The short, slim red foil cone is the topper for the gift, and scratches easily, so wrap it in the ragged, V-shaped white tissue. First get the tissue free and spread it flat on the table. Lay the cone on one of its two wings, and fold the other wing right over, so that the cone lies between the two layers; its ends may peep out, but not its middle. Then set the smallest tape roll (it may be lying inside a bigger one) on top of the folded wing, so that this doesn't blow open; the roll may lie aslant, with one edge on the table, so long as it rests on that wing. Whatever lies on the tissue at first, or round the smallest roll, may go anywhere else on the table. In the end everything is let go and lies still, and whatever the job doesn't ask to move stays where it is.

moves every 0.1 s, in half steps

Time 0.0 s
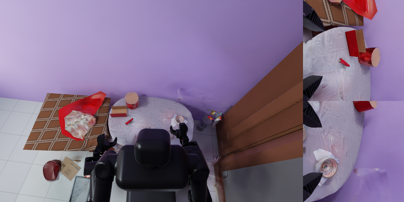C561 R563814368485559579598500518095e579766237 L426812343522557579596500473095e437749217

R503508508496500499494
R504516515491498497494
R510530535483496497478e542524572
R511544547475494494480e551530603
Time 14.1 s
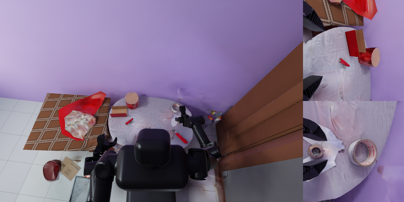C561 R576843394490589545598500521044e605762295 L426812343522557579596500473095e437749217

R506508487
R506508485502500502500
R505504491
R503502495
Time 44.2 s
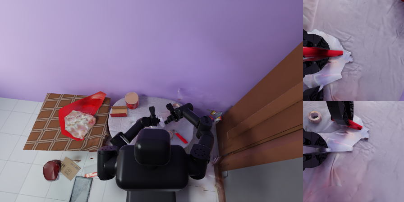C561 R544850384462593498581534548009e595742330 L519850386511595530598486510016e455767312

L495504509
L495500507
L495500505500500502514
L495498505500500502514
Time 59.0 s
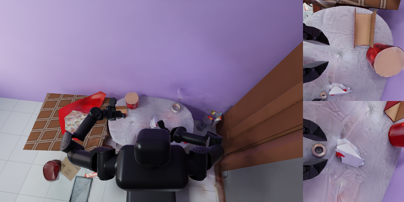C561 R526841365471582549586500551043e612750307 L447804379523594524597476501038e391737299

R500524500
R500520500
R500518498
R498520500
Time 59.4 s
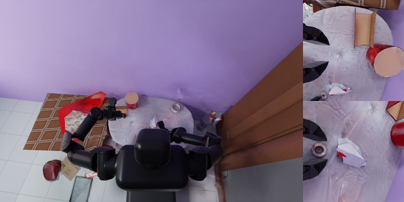C561 R526844365471582549586500550043e611752306 L447804379523594524597476501038e391737299

R500522498
R500516500
R500516500
R498516500
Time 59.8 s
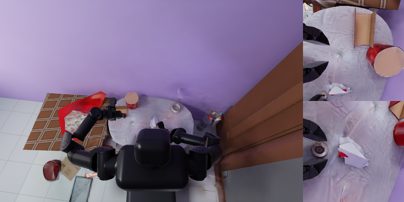C561 R526848365471582549586500550043e610753306 L447804379523594524597476501038e391737299

R498518498
R498512500
R500506500500500500483
R500502502502500500483
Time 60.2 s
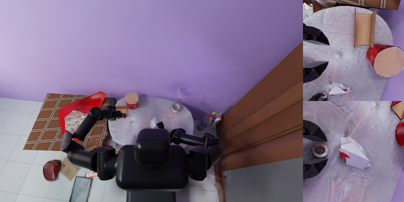C561 R525849365471582549586500550037e609754306 L447804379523594524597476501038e391737299

R500502502502500500487
R500502500500500500492
R500502500500500500492
R500502500500500500492
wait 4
R500486500
R500472500
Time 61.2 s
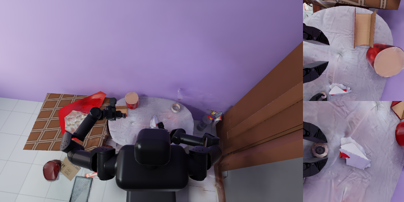C561 R526849364471582549586500550035e609753306 L447804379523594524597476501038e391737299

R493444509500498498490
R485424521501494496490
R475438532500484490490
R475464532499476482490
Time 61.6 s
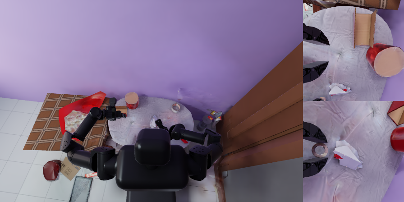C561 R523839367473585545582495557035e609749312 L447804379523594524597476501038e391737299

R471480537499472480490
R471488537499472478490
R470492539499474478490e440492556
R468492540497474478490e434488555
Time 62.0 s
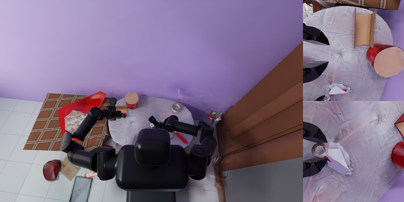C561 R517838372479590537567486573035e598747324 L447804379523594524597476501038e391737299

R470492541497474478490
R472492543499472478490
R477506532499472478490
R480514527498472476490
